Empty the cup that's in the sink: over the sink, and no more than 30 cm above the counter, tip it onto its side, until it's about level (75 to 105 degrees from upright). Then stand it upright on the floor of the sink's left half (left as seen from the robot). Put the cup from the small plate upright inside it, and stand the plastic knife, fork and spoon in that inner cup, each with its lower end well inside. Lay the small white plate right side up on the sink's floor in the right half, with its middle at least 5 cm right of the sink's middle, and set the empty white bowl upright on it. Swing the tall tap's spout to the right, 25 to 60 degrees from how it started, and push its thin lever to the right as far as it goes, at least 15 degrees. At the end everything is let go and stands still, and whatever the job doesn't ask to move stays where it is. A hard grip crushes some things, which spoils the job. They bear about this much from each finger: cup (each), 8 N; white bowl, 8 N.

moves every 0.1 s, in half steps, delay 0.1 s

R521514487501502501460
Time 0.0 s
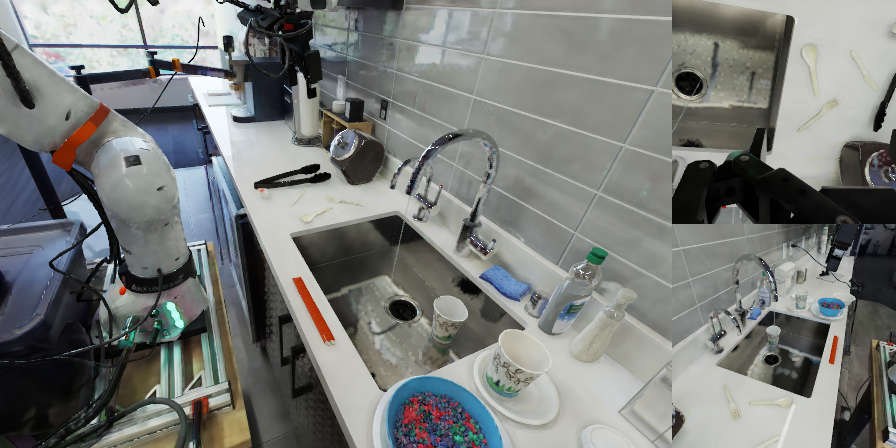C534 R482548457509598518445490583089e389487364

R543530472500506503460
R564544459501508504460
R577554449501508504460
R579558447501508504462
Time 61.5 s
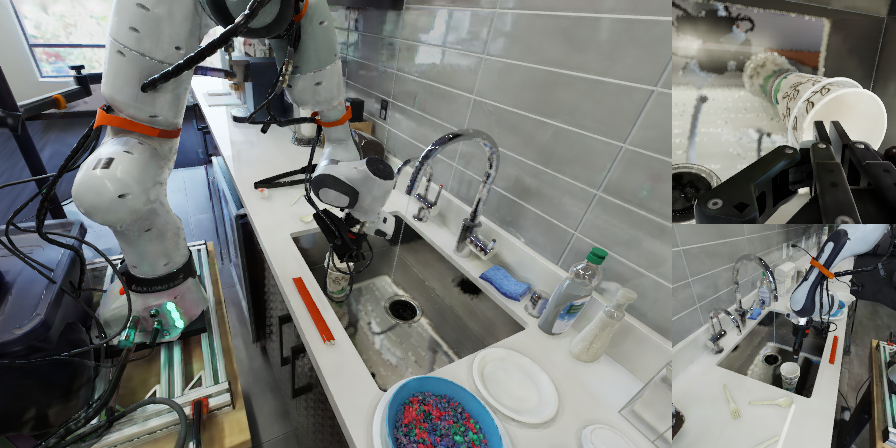C534 R512655436484595526452469582009e465497395

R514522511506500497500
R514518511506502497500
R513516510506502497500
R513516510506502497500
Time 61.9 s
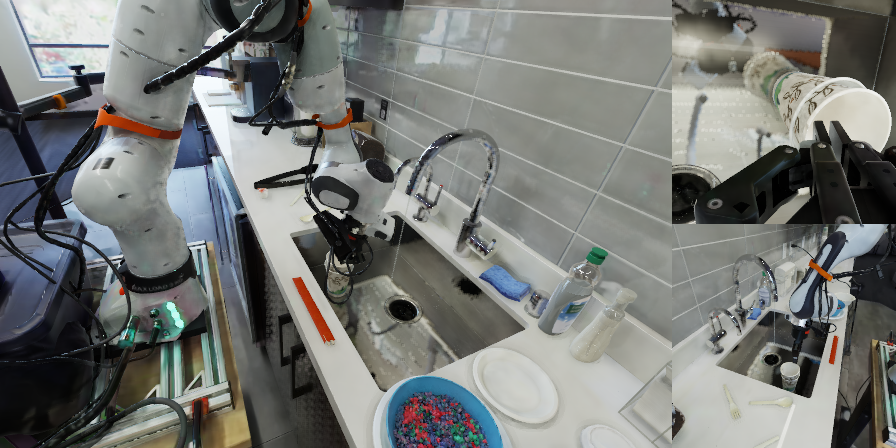C534 R512657436484595527452469582009e466498395

R510516507
R507514504
R503508503
hold
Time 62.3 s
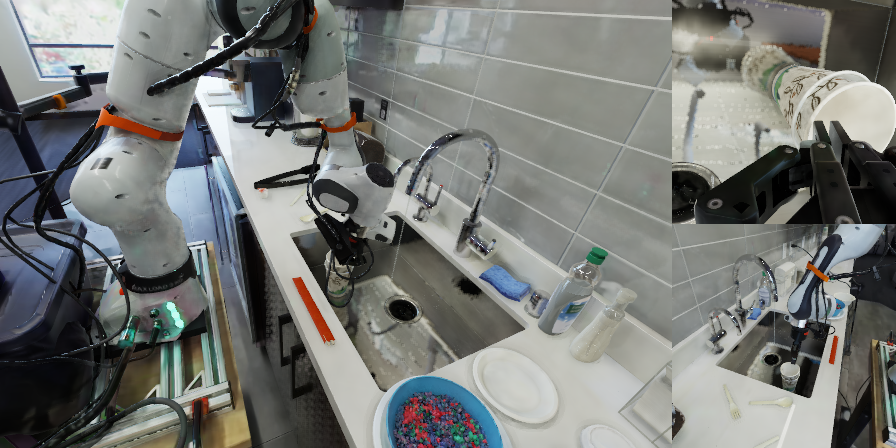C534 R513659437485595529452468582009e468500395

hold
R500496500
R500496500
R499496499
R499496499
R499496499
R499496499
R499496499
R499496499
R499496499
R499496499
R497496497
R497496497
R496498499
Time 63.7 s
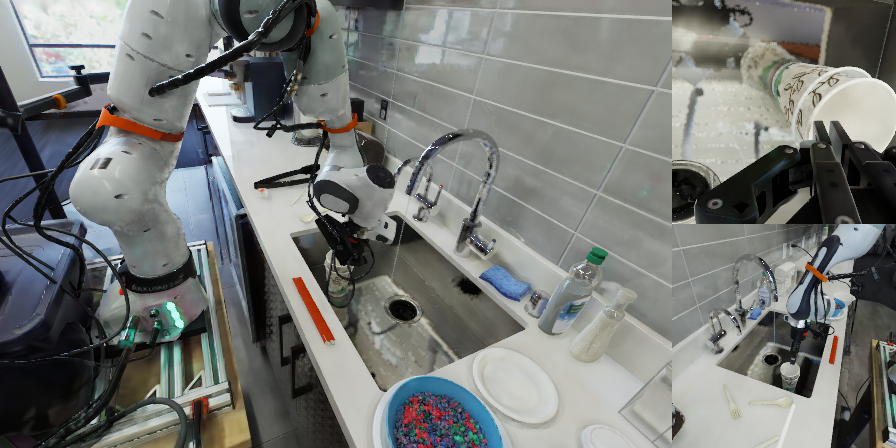C534 R514659438485595529452467581009e469500395

R494500497
R494500497
R494500497
R496500499
hold
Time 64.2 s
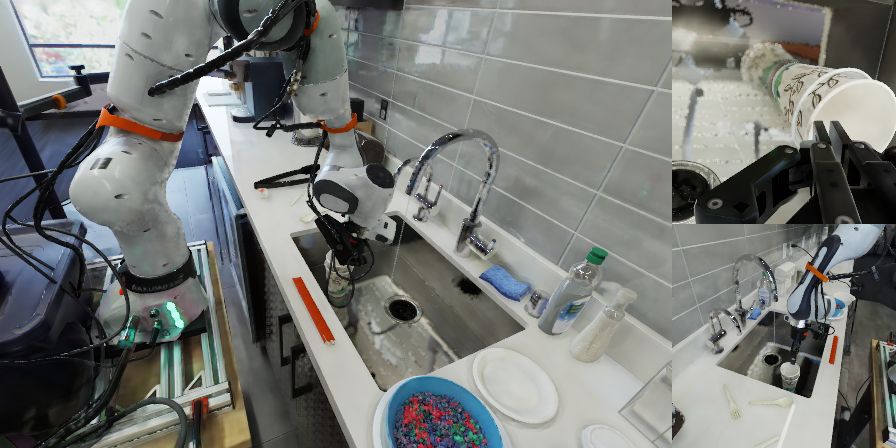C534 R514659437485595529452467581009e469500395

hold
hold
hold
R500500500500500500520
R500500500500500500520
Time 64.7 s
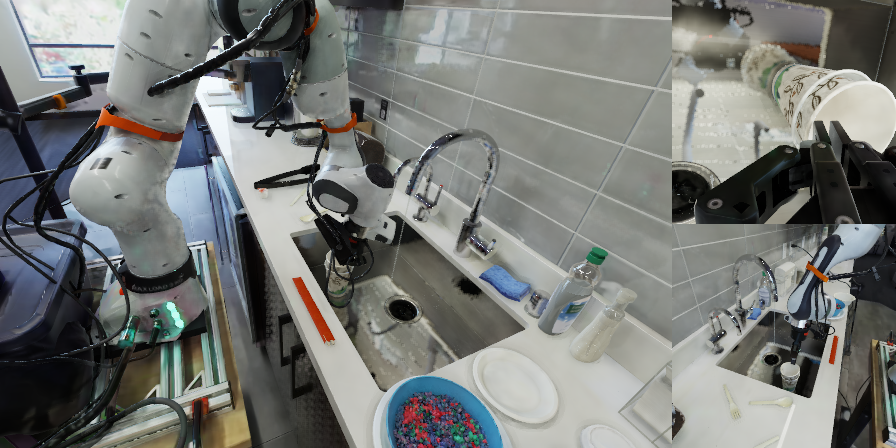C534 R513659437485595529452468581009e468500394

R500500500500500500517
R500500500500500500508
hold
hold
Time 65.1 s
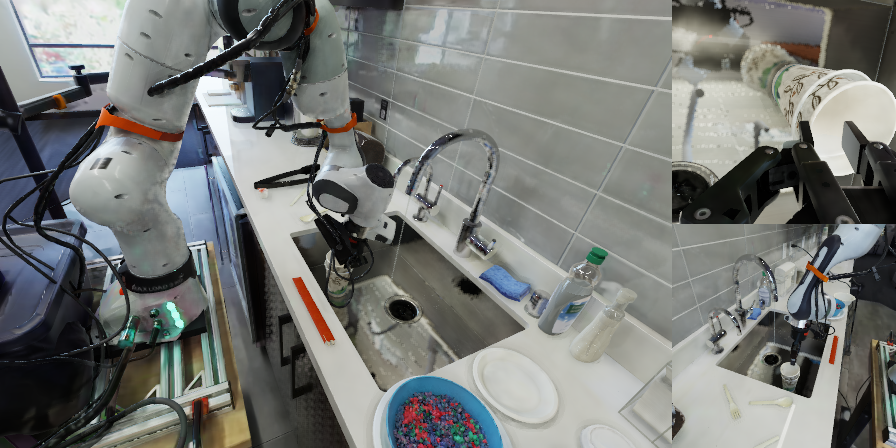C534 R513659437485595529452468581029e468500394

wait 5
R504472490
R510444482
R528420455497496497500
R544406431493492496500
R551422415492490494500
R553444411489490494500
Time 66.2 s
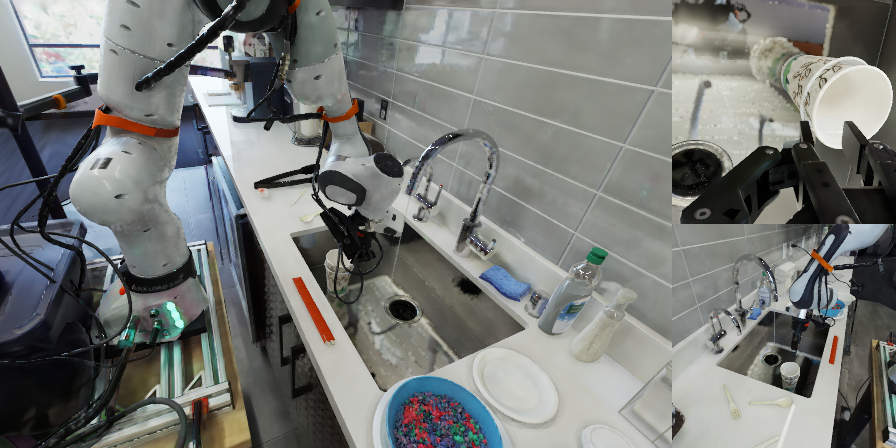C534 R517651433486595529450468581029e463496393

R551466413489488494500
R538486434490490499500
R544490437490490499500
R553490434492488497500
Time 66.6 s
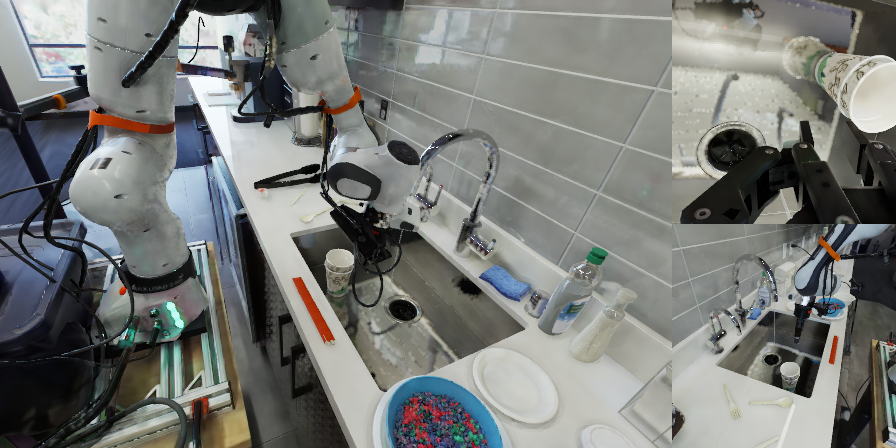C534 R525642420489597524445474580029e458492389

R564486425490488496500
R555488437492488497500
R557488432492488497500
R560488430492484497500
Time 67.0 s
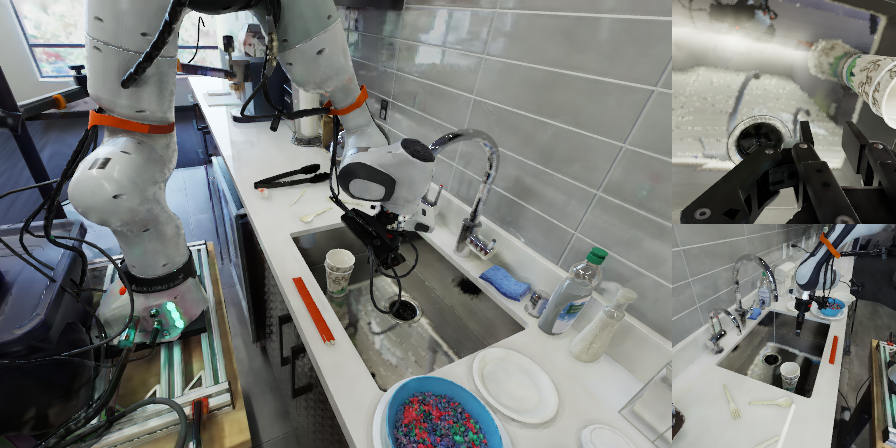C534 R532640412491598519442479579029e458492387

R565488421490482496500
R557492432493484496500
R558494431493484496500
R560496427492484497500
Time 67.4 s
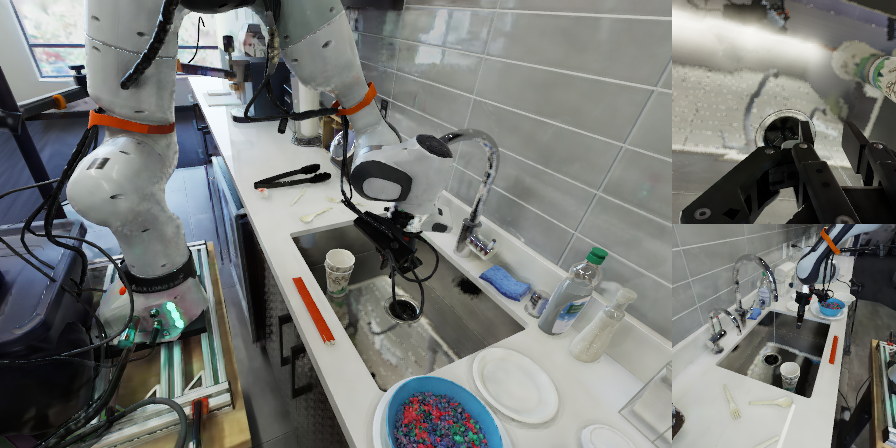C534 R539636403493599516438484577029e458492385

R567494420490482496500
R558500431492484497500
R561502428490484499500
R565504424490484499500
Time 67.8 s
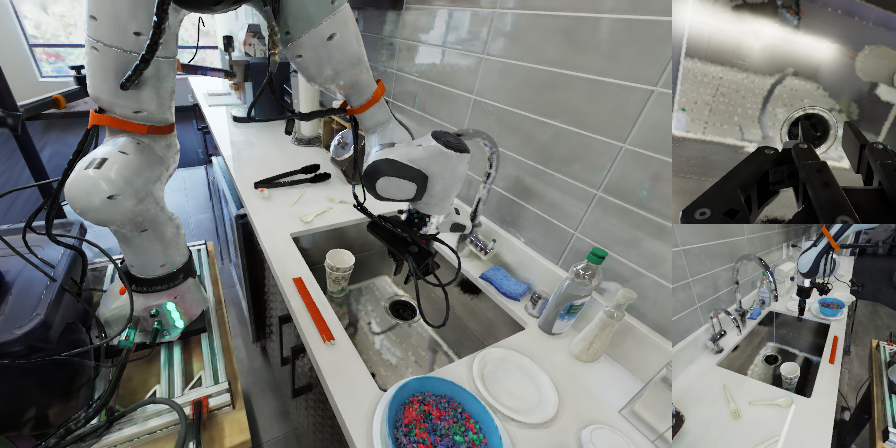C534 R546632394496599512434488574029e459492383

R573504417489482497500
R561508428490484499500
R563508424490484499500
R564506423490484499500
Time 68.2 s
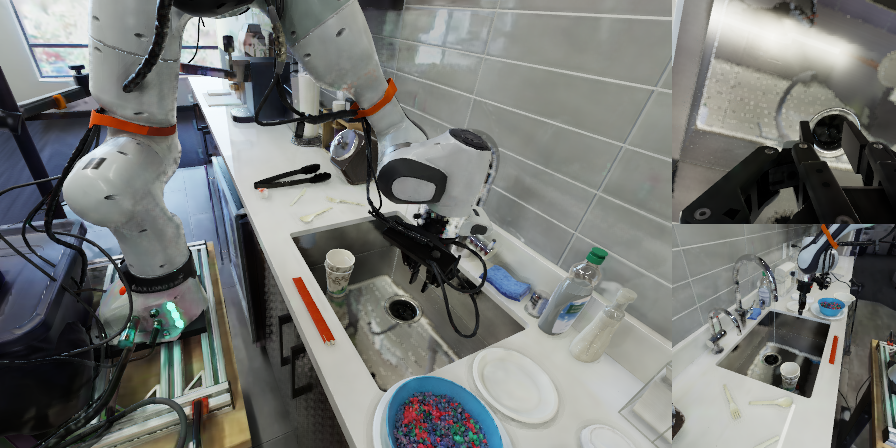C534 R553630385498600509431493572029e461493382

R573504414489482497500
R563506427490484499500
R563508424490484499500
R565508421490484499500
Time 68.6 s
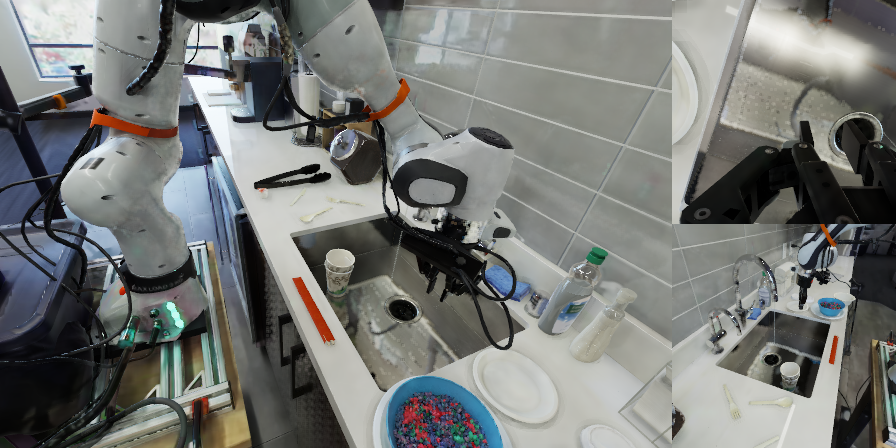C534 R561627375501600505427497569029e463494380

R571506413487482499500
R561510425489484500500
R564516423489484500500
R565524421490484499500
